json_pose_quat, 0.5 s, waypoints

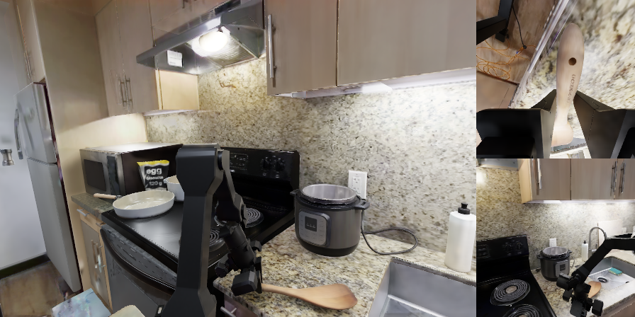R 312 104 31, 23 -32 -92, 85 53 3, 17. Camera -144 -253 491, 73 66 -16, 67 -74 -5
{"arm": {"position": [0.312, 0.104, 0.031], "rotation": [0.181, 0.478, 0.855, -0.084], "gripper": 0.017}}

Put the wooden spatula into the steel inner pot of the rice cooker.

{"arm": {"position": [0.350, 0.112, 0.152], "rotation": [0.210, 0.565, 0.785, 0.142], "gripper": 0.000}}
